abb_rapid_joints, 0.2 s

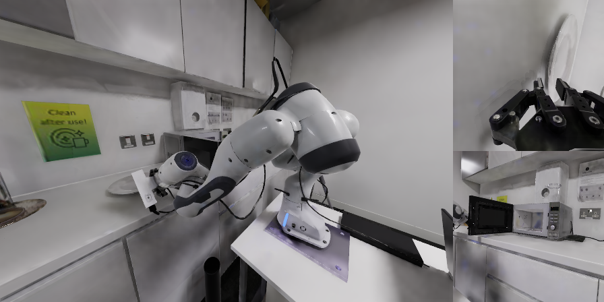R joints -60 -55 111 -128 28 183 131, 498 470 39, 83 10 -55, 55 8 83, 31. Camera -139 627 353, 67 -70 -24, -72 -69 0
MoveAbsJ [-60.3,-55.3,111.2,-128.3,27.9,183.4,130.6], vmax, fine, tool0;
g_MoveTo 30.6;

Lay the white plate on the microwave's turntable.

MoveAbsJ [-67.2,-58.6,114.9,-122.6,28.1,185.3,131.6], vmax, fine, tool0;
g_MoveTo 30.1;
